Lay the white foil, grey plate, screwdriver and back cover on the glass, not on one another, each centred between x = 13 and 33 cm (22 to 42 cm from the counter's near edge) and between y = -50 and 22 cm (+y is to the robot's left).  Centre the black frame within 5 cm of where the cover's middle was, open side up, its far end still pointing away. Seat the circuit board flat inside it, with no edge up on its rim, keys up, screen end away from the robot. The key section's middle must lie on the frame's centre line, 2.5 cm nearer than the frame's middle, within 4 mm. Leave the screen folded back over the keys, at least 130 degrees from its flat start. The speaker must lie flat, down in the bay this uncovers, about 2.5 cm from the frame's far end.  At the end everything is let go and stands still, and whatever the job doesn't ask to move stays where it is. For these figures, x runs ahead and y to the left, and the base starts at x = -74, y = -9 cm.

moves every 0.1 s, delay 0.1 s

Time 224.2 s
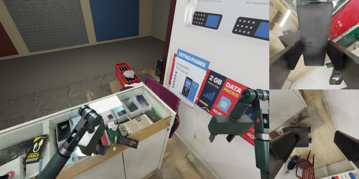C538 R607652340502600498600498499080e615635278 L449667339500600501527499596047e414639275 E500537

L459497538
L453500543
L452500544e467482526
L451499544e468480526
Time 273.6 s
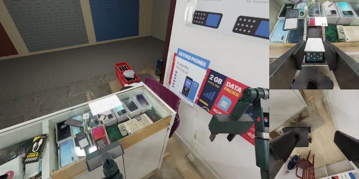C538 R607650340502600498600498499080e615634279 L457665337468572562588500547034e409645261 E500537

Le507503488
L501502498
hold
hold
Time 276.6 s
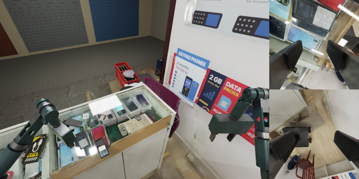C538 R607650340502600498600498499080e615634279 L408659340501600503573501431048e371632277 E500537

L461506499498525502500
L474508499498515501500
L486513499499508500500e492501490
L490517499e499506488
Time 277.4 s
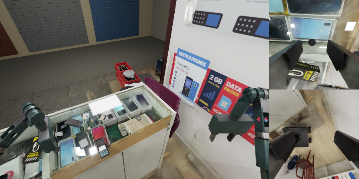C538 R607650340502600498600498499080e615634279 L395666339500600500551500414048e358628271 E500537

L498507502501500500487
L495514505501500500487
L496516502500500500495
L499514500
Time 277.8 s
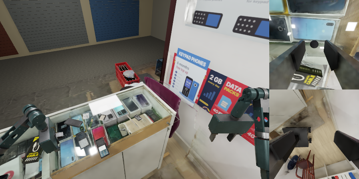C538 R607650340502600498600498499080e615634279 L394669340500600501551501414036e357629270 E500537

L500508499
L500503500
hold
hold
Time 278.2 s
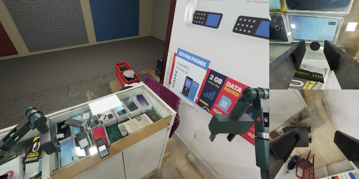C538 R607650340502600498600498499080e615634279 L394672340500600501551501414036e357629269 E500537

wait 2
L500500500500500500476
L500500500500500500476
L500500500500500500491
L500500500500500500494
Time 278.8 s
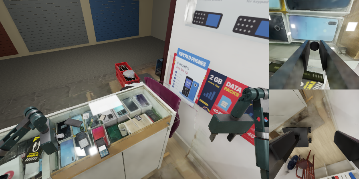C538 R607650340502600498600498499080e615634279 L394672340500600501551501414018e357629269 E500537

L500500500500500500494
L500500500500500500494
L500500500500500500504
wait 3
L500493500
L500485500
L508479502
L516477503
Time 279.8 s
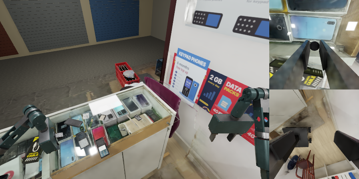C538 R607650340502600498600498499080e615634279 L394667340499600501551501414018e359629272 E500537

L533486506
L547496508
L556500509
L559500509
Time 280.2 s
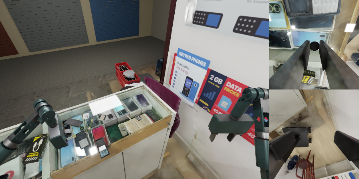C538 R607650340502600498600498499080e615634279 L412663343500600501551501414018e370629280 E500537

L560499509e546504522
L560499509e547502520
L559500508
L557500508
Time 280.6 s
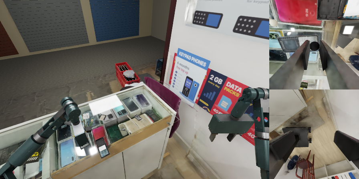C538 R607650340502600498600498499080e615634279 L434663346500600501551501414018e385630287 E500537

L541501506
L526503504
L513509502
L506514501
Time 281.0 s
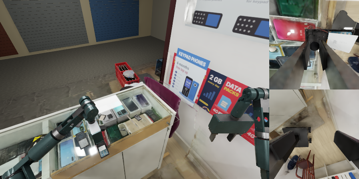C538 R607650340502600498600498499080e615634279 L449665348500600501551501414018e396629292 E500537

L501509500
L500503499
hold
hold
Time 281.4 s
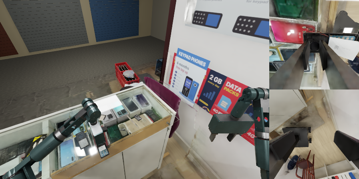C538 R607650340502600498600498499080e615634279 L450667349500600501551501414018e396629291 E500537

L500504500
L500508500
L500509499
L500508499
L500504499
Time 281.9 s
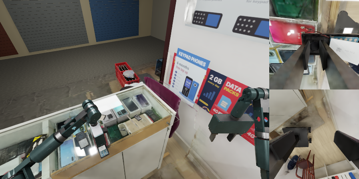C538 R607650340502600498600498499080e615634279 L450670348500600501551501414018e396630291 E500537

hold
hold
hold
L500501500499499500514
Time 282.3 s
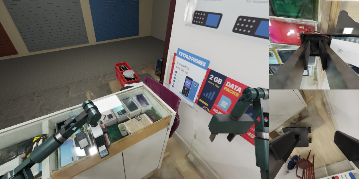C538 R607650340502600498600498499080e615634279 L450671348500600501551501414018e396630290 E500537

L500501501499499500505
hold
hold
hold
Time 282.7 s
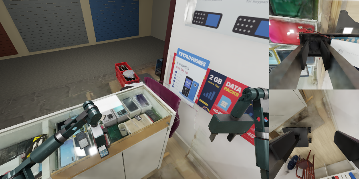C538 R607650340502600498600498499080e615634279 L450671348500600501551501414023e396630291 E500537

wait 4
L500493500
L500486500
L498473499
L497463498
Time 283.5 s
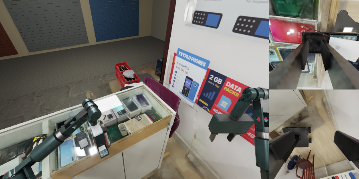C538 R607650340502600498600498499080e615634279 L449667348499600500552500414023e396629291 E500537

L487464490
L477468481
L478478483
L484486487
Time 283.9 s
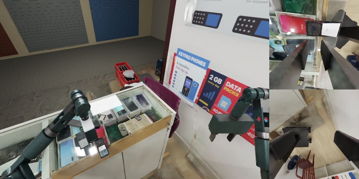C538 R607650340502600498600498499080e615634279 L443652343500600501551501414023e395628293 E500537

L492494493
L498499499
hold
hold
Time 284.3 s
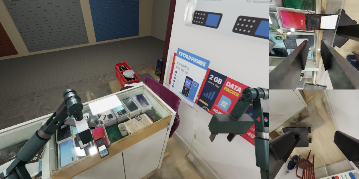C538 R607650340502600498600498499080e615634279 L440649340500600501551501414023e393628292 E500537

hold
hold
hold
hold
